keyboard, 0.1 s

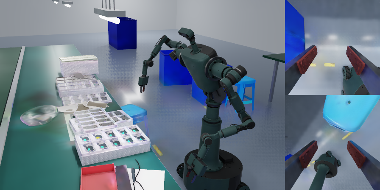R -3 881 2532, -12 99 -10, 40 15 91, 55. L 314 1134 1510, -38 92 -12, -35 -3 94, 53. Base. Head 0 46. Camera 871, 0 34 94, 100 0 0

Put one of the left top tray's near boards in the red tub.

R> a1 r12 s10 e1 l1 x1
